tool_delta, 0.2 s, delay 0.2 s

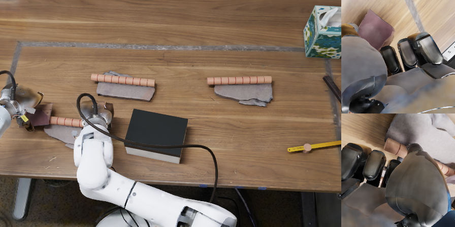R -242 1078 501, -20 98 5, -21 0 -98, 19, tips -18 -152 238, -19 -179 239, -3 -143 149, 20 -139 146, 38 -145 136. L -413 1067 523, -18 98 3, 5 -2 100, 73, tips -29 122 243, -30 209 243, -4 148 149, 15 150 144, 34 154 132. Camera 1114, 0 90 44, 100 0 0

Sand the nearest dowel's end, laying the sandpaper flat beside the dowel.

R501501502499501500490t500500500 L481494496503501499487t500500500i500499500m500500500
